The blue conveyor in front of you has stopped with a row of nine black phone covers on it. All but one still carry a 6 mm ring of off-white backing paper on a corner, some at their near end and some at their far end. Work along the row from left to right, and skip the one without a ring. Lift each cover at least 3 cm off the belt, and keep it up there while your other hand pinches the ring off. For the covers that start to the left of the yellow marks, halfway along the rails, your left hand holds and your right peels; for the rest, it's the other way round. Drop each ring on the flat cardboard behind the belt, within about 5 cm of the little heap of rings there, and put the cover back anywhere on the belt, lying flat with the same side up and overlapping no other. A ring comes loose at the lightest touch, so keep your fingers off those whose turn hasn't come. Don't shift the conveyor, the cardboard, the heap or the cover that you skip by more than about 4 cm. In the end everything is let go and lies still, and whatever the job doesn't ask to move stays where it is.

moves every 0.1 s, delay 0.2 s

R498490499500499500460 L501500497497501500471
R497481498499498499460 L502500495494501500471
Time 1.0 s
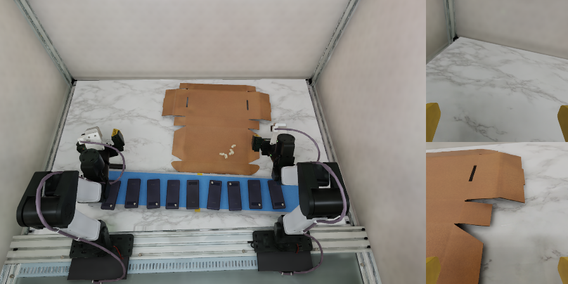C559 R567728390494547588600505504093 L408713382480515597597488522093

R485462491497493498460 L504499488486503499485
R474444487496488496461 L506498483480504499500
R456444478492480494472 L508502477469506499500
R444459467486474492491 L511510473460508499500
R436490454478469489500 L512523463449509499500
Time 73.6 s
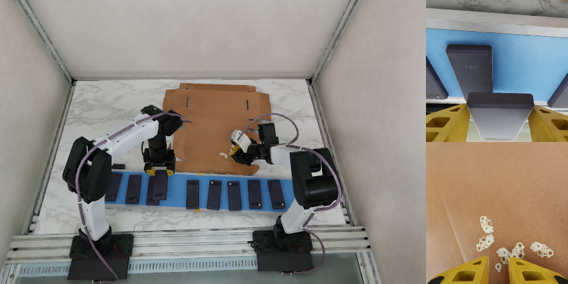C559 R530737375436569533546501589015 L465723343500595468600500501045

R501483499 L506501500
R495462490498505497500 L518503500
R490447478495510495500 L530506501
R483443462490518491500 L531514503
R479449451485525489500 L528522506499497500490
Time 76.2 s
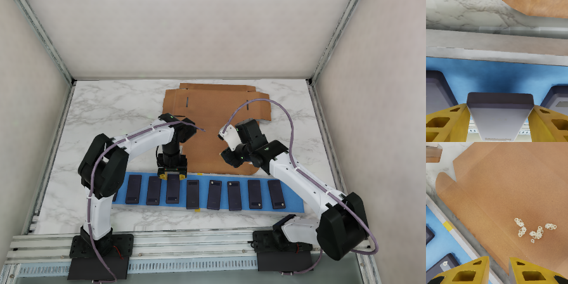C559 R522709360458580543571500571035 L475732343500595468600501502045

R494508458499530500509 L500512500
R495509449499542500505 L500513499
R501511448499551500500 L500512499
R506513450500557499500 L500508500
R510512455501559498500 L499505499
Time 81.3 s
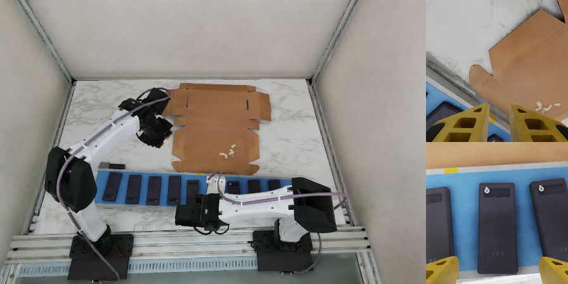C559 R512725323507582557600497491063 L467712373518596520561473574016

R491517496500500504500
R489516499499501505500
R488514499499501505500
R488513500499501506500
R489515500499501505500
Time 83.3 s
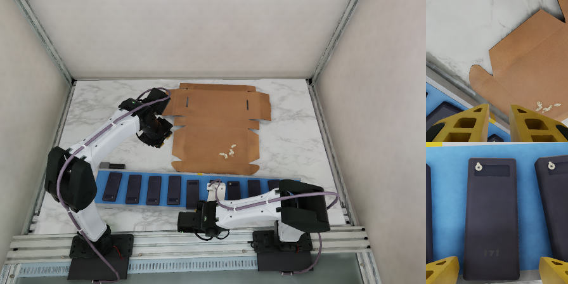C559 R513734321508582557600496492063 L467712373518596520561474574016

R491482500
R494488500
R497493500
R497498500
R498502500
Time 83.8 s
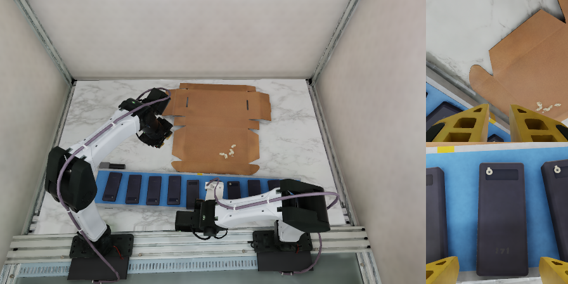C559 R511732321506582557600498492063 L467712373518596520561474574016

R497506500
R497510500
R498510500
R497508500
R496504500
R496502500
R496501500
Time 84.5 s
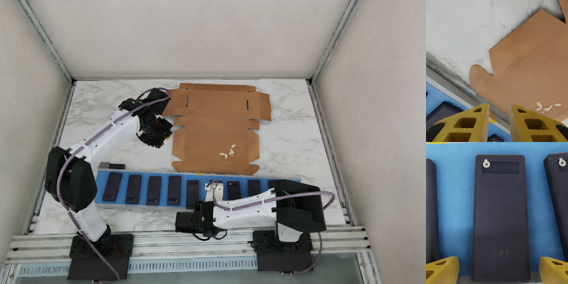C559 R511735321507582557600497492063 L467712373518596520561474574016

R496501500
R496501500
R496501500
R496501500
R497501500
R498501500
R498501500500501502460
R498502500499501503460
R501500499499501501460
R501500499499500501460
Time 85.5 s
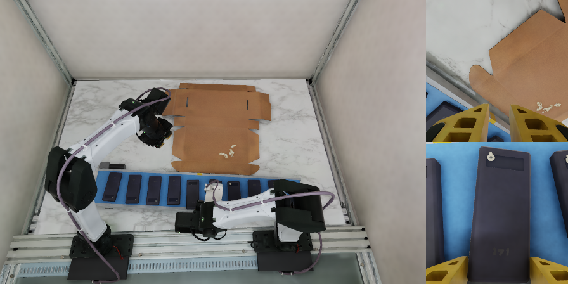C559 R510736321505582557600499491047 L467712373518596520561474574016

R502493499499501500460
R502487499
R501475501499499500490
R500463503
R499459514501490498490
R499460524502482495490 L501500500
R502469540504472489490 L513498496
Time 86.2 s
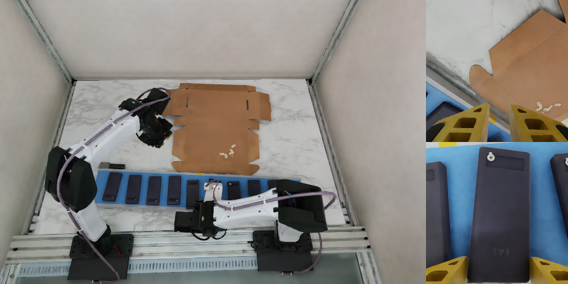C559 R508731321502582557600502493047 L467712373518596520561474574016

R498476549505463487490 L525495492
R492481556506455486490 L540492487
R486482558507449486490 L552487485501501500500
R479480556507447488490 L546490489
R476479554508446489490 L534496493
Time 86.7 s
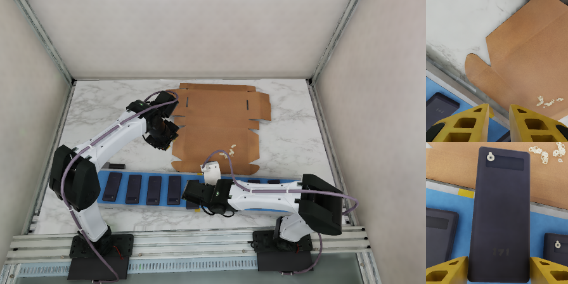C559 R511726338496582557597489523047 L475713370519597518562475574016

R476478544508452492490 L516505499501496502500
R476479537507457495490 L507509503501496502500
R476480524506469498490 L503505506502497501500
R477480517505478501490 L503503506503498501500
R479479511505486504490 L503501506504499501500
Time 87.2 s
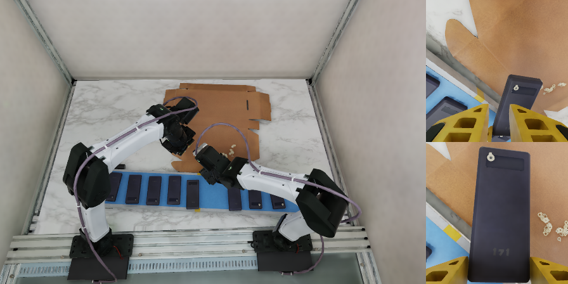C559 R510726355481583552571475566047 L486715366518597515563476574016

R483479511505492505490 L503501505504499501500
R485479511505495506490 L502500505503499501500
R486480512505497506490 L501501504503499501500
R489482510504498506490 L501501504
R493488507503499504490 L501500503
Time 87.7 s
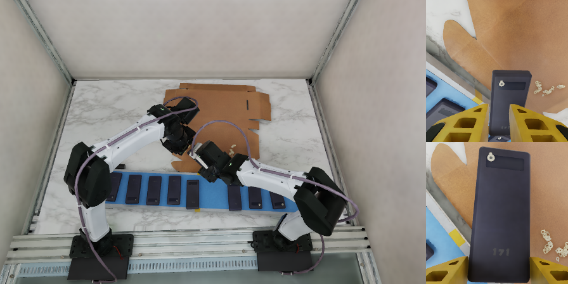C559 R507724356475583550561473575047 L486715367518597516562476575016

R497494503 L501500503
R499496501
R500497500
R500497500
R500498500
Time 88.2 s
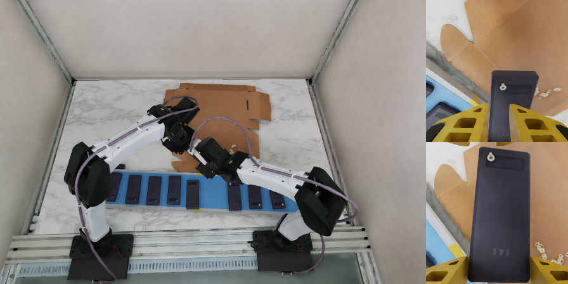C559 R504721359471581552560473575047 L486715368517597519561475575016

R500498500
R500498500
R500498500
R500498500
R500498500
R500498500
R500498500
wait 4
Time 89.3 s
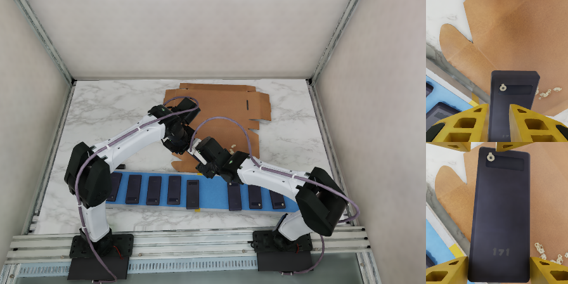C559 R504721359471580552561473575047 L486715368517597519562475575016

hold
L500502501
L500503502
L500506504
L501508506
L501510507
L501510508
L501507507
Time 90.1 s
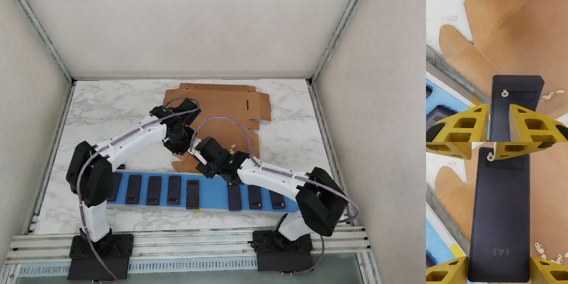C559 R504721359471580552561473575047 L487718369516597518562476575016

L501505506
L501503505
L501503505
L500503504
L500503504
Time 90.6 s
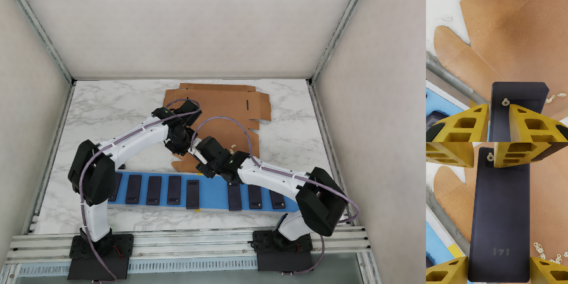C559 R505721359471580552561473575047 L487720369517597518562475575016

L500503504
L500502504
L500502504
L500502504
L500502504
L499502503
L499502502
L498501502
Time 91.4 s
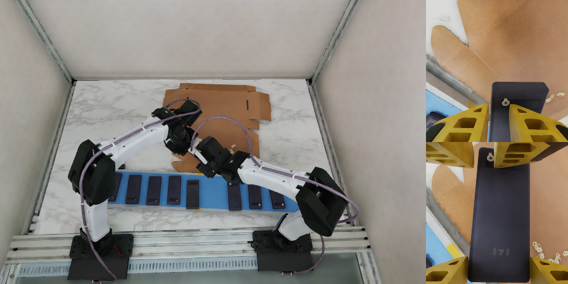C559 R505721359472580552561473574047 L488720369517597519562475574016

L498501502
L498501502
L498501502
R498499499 L498501502
L498500502
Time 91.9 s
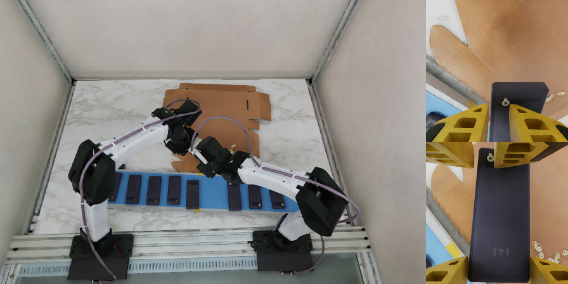C559 R505721359472581552561473574047 L488720369518597518562475574016

L497499503
L497498504
L497497505
L497497505
L497497505
L497497505
L497497505
L497497505
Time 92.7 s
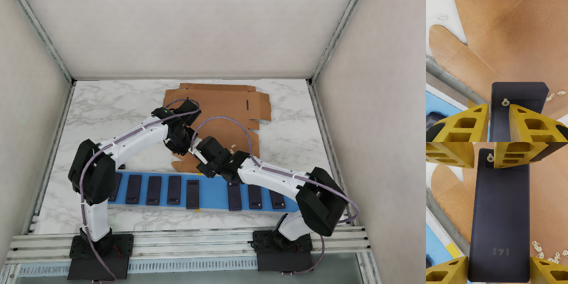C559 R505721359472581552562473574047 L488720370519597517563475574016

L497497504
L497497504
L497497505
L496496505
L496495506
L496494507
L496494507
L496493507
L495493507
L496493507
L496493507
L496493507502498501500
L496493507502498501500
L496493507502498501500
L496493508502498501500
L496492508502498501500
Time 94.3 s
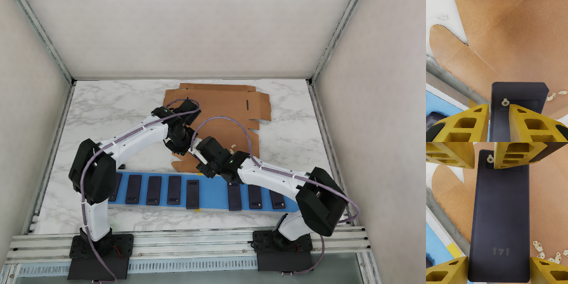C559 R505721359472581552562473574047 L488721369519597516563475574015

L495491509502498501500
L495491510503498502500
L495490511503498502500
L495490510503498502500
L495490510503497501500
L495490510504497501500
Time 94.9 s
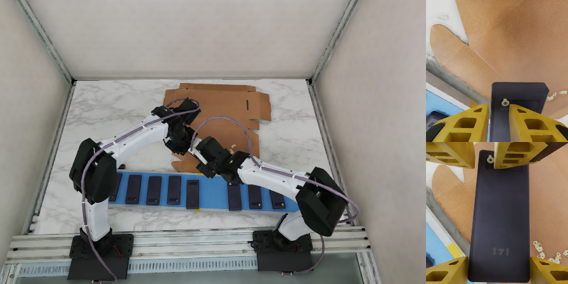C559 R505721359472580552562473574047 L488721370519597515563476574015

L495490510504497501500
L495490510504497501500
L495490510504497501500
L495490510504497501500
L496490510504497501500
L495490510504497501495
L495490510504497501495
L496490510504497501495
L496490510504498501495
L496490510504498501495
